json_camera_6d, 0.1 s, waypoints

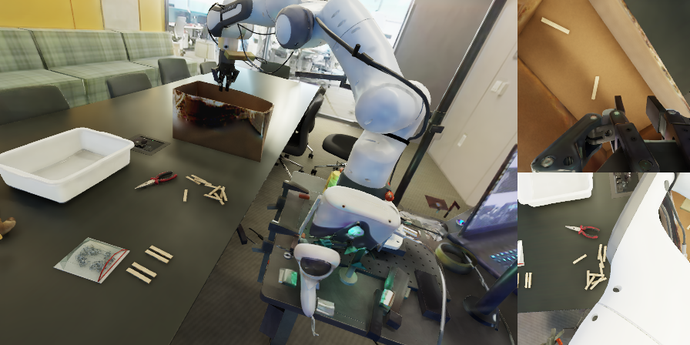R -163 -394 1178, -18 84 51, -78 20 -60, 27. Camera 599, 16 -85 -51
{"arm": {"position": [-0.163, -0.394, 1.178], "rotation": [0.606, 0.501, -0.618, -0.776, 0.202, -0.598], "gripper": 0.027}}

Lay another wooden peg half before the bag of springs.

{"arm": {"position": [-0.165, -0.363, 1.125], "rotation": [0.611, 0.499, -0.614, -0.773, 0.209, -0.599], "gripper": 0.027}}
